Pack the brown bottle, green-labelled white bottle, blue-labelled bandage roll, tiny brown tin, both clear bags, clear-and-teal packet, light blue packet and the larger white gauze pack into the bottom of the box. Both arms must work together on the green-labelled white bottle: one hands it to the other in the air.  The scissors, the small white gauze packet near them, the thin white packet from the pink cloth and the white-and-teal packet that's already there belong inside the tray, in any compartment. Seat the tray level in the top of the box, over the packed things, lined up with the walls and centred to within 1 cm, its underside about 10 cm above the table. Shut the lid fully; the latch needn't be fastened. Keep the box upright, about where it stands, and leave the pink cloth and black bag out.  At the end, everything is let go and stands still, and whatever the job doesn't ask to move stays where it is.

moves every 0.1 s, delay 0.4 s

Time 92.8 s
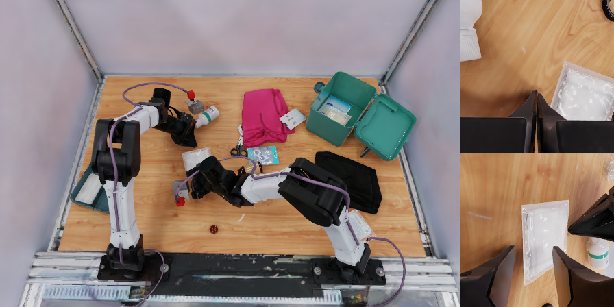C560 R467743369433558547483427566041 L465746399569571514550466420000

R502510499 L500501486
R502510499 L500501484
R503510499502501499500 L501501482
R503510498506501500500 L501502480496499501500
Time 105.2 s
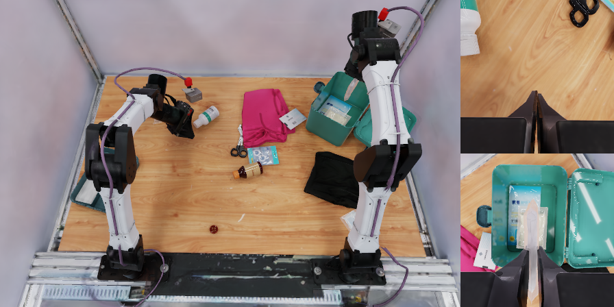C560 R591681415540571557581502441007 L464729398569571513551466421000

R504527497490501499494
R504524497491501499494
R504522498492501498494
R504522498492501498494
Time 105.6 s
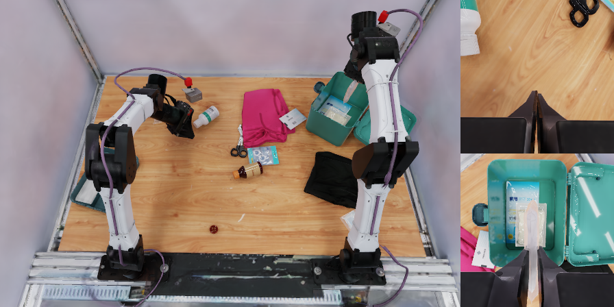C560 R592684415540574554580501440007 L464729398569571513551466421000

R504522499492501498494
R504522499492501498494
R504522499492501498494
R504523499492501498494
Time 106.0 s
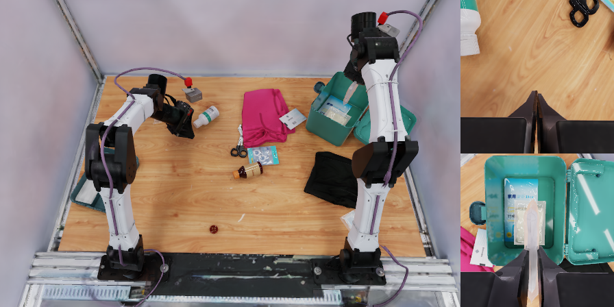C560 R592684415540574554580501440007 L464729398569571513551466421000

R504523499492501498494
R504521499493501498494
R504517498494501498494
R504514498494501498494
R504514498494501498494
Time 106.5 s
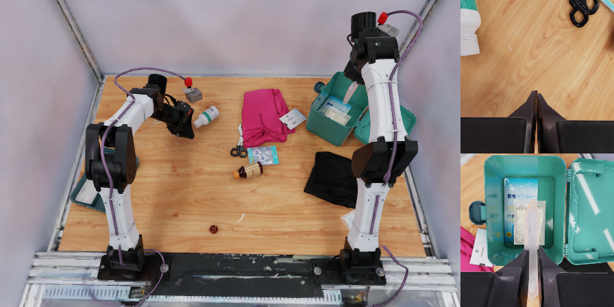C560 R592685415540575553580500440007 L464729398569571513551466421000

R504514498495501498494
R504515498495501498494
R504515497495501498494
R504514498495501498494
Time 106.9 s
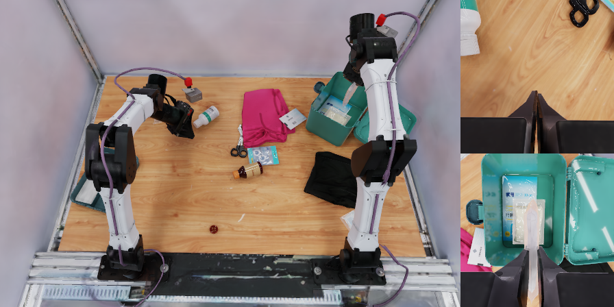C560 R592686415540575552580499440007 L464729398569571513551466421000

R504514498495501498494
R504512498496501498494
R504512498496501498494
R504512498496501498494
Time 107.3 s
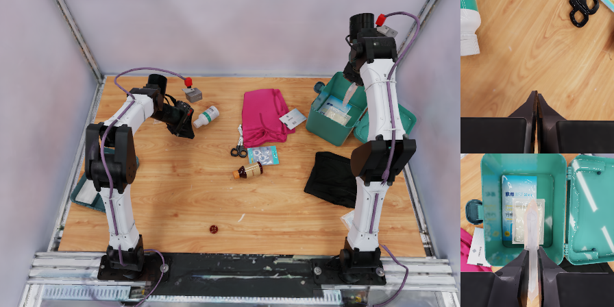C560 R592686415540576552580499440007 L464729398569571513551466421000

R504512498496501498494
R504512498496501498494
R504510499496501498494
R504505500
R503503500
R503503500
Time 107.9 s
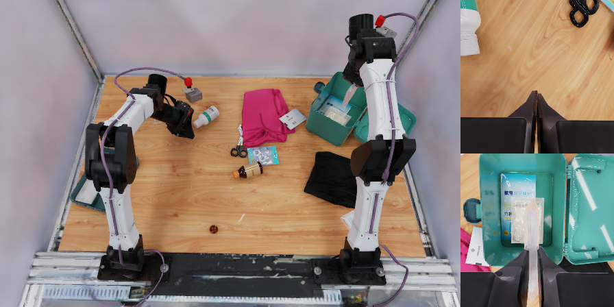C560 R592688415540577550580498440007 L464729398569571513551466421000

R503502500
R503502500
R503502500
R503502500
R503502500
R503502500
R502502499
R502500499
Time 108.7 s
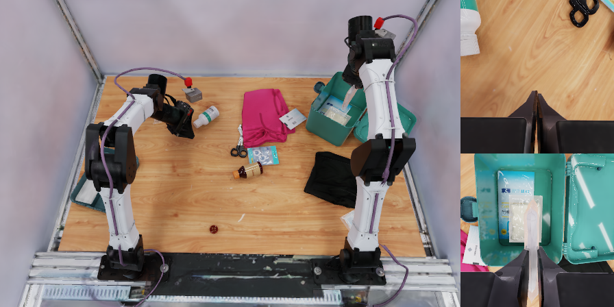C560 R592689414540577549580497440007 L464729398569571513551466421000

R501499499
hold
hold
hold
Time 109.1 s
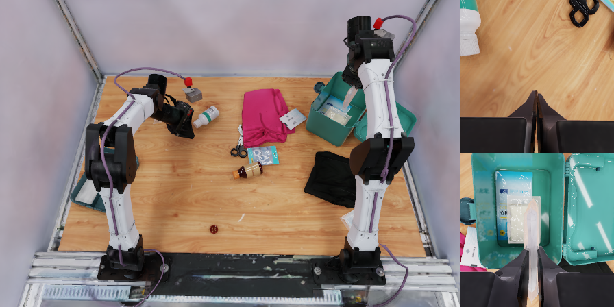C560 R592690415541577548579496439007 L464729398569571513551466421000

R502508499498500500508 L512501499501493503514
R502517498496500500500 L524502497501486507507
R503529498494500501500 L535502496502479510508
R504537498493499501500 L541491501505476512500
R504538500495499501500 L541482510510473513505
R504536502497499502500 L535481516511470513500
R502532503499498502500 L531485515510467514506
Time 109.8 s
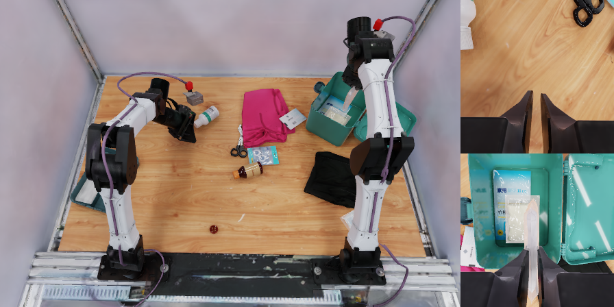C560 R593692414541579546579494439007 L467734395566574514557463426007

R501529504501498502500 L528489513508466514500
R500528504502497502500 L528489511508466514507
R500527504503497502500 L530487512509466513505
R499521505504497503500 L532486515510466513507
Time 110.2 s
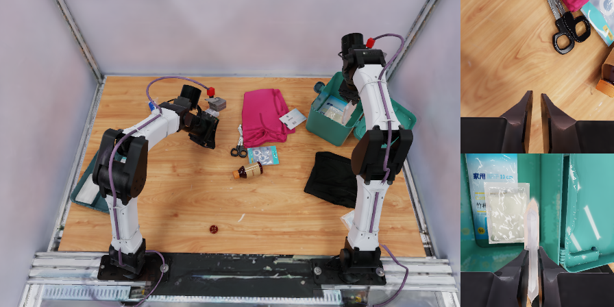C560 R595710412542584534578486439008 L483734391551582526574474438011

R499516506505497503500 L530490514508466513500
R498509507506497503500 L520508511506470513505
R498508505505497503500 L511521508505474512500
R496502504505497503500 L500519507505480510500
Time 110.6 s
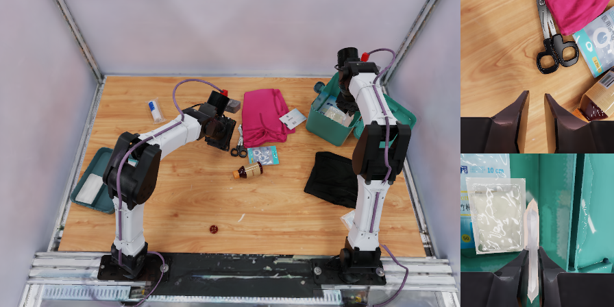C560 R597723410542586529578482439008 L495733390533586539589485458019

R496497503505497502500 L494507510506486507500
R495493503504497502500 L494492514508490504500
R490493506504497502514 L497484515509493502500
R484494509503497502500 L498484514508495502500
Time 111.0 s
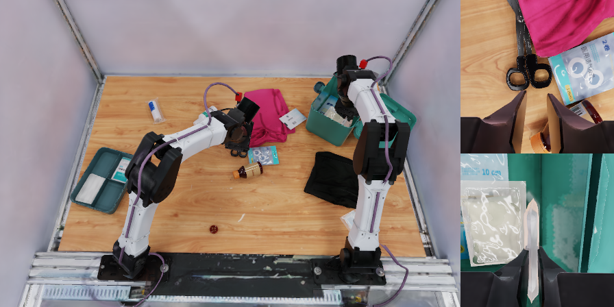C560 R597728411542585530577483439008 L503739388518588544596493474023

R479495513503497502512 L499484513508496502500
R477496517503497502500 L499484513508496502500
R478501512502497502500 L499484513508496502500
R479506506499498502512 L499484513508496502500
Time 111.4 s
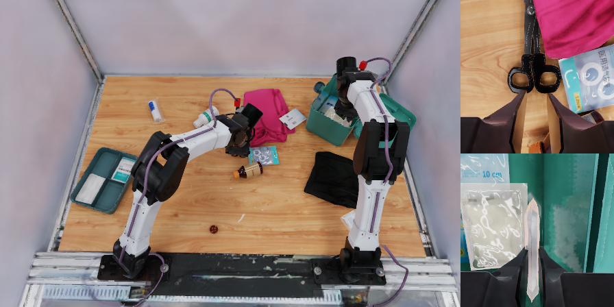C560 R598729412542585531577484439020 L502743388512589544598497481023

R483506503498499502512 L499484513508496502500
R485503505499500502508 L499484513508496502500
R486502504 L500485512507497501500
R486501502499500502510 L500488509505498501500
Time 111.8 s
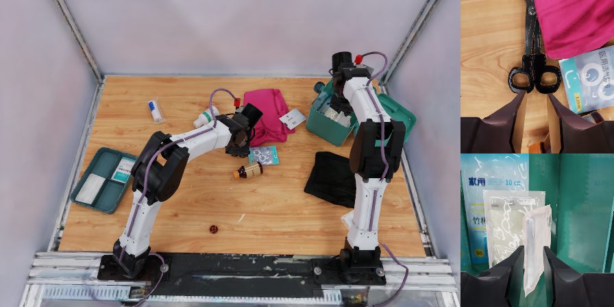C560 R594727417541584536579487440022 L502743388511589544598497481023

R485501502499500501510 L499492505503499501500
R485501503499500501508 L500494503
R485502503 L499495502
R488502500 L499496501
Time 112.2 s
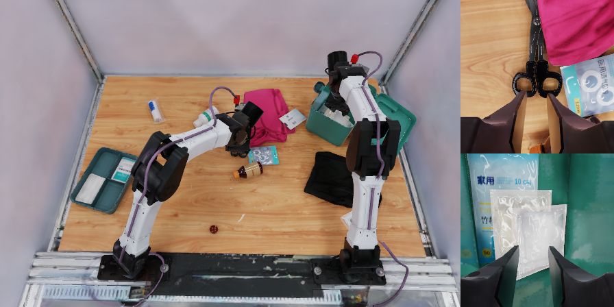C560 R591728419541584536579487440034 L502740391509587549599499483023

R491502499 L499496501
R494502497 L499496500
R494501498 L499496500
R494501498 L499496500
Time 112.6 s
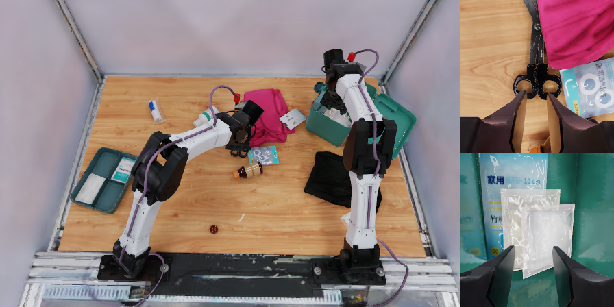C560 R589728421540584536579488440041 L502740391509586549599499484023

R494501498 L499496500
R494501499 L499496500
R494501499 L499496500
R494501499 L499496501
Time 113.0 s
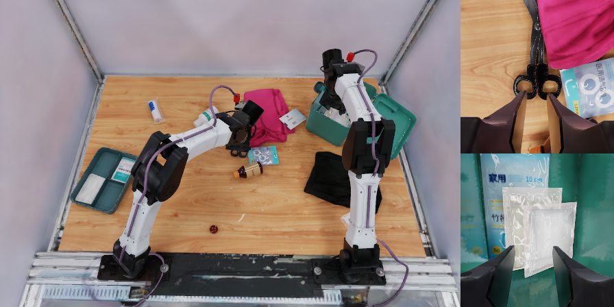C560 R588728420540585535579488440041 L502740391509586549599499484023

R494501499 L500496501
R494501499 L500496501
R494501499 L501496501
R495501499 L501496501
R496501499 L501497501
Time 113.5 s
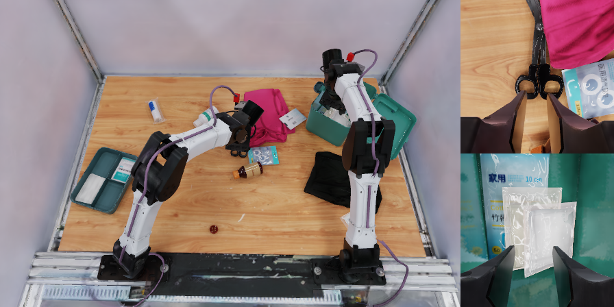C560 R588728420540585535579488440041 L501740391508586550599500484023

R496501499 L501496501
R496501499 L501497501
R496501499 L501497501
R496501499 L501497501
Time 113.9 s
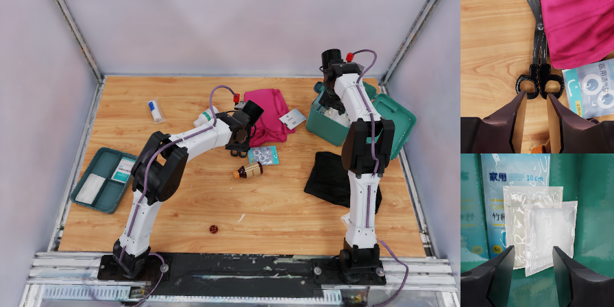C560 R588728420540585535579488440041 L501740391508586550599500484023

R496501499 L501497501
R497501499 L500497501
R498501499 L501497501
R498501499 L501497501
R498501499 L501497501
R498501499 L500497501
R498501499 L500497501
R498501499 L501497500
R498501499 L501497500
R498501499 L501497500
L500497500
L500497500
L500497500
L500497501
R500485499503500500500 L501504500
